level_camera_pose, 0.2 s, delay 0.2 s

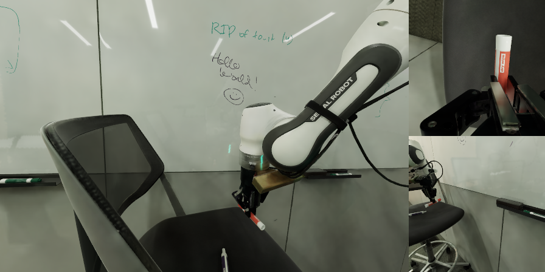R 165 317 495, 7 99 14, -91 12 -39, 17. Camera 403, 1 15 99, 100 -5 0
R541579374507599514409512461017

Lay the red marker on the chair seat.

R524584364505600508403507477000
